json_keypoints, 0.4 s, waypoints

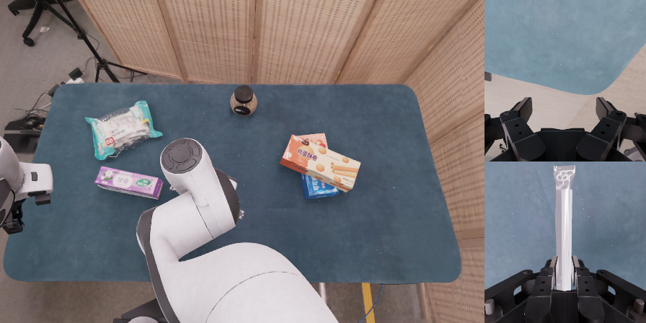R 394 105 117, -1 1 -100, -95 30 1, 17. L 318 565 183, -19 44 -88, -92 -40 -1, 78. Camera 245 -7 838, 35 2 -94, 7 -100 0
{"right": {"points": [394.7, 103.9, 236.9, 411.4, 99.1, 116.7, 375.8, 110.3, 117.1]}, "left": {"points": [340.7, 513.2, 288.7, 273.6, 545.7, 182.7, 363.3, 585.1, 183.2]}}

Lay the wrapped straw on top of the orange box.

{"right": {"points": [394.3, 103.3, 232.8, 411.5, 97.8, 112.6, 375.6, 109.1, 112.9]}, "left": {"points": [340.8, 513.3, 288.7, 273.5, 545.7, 182.7, 363.5, 585.3, 183.3]}}
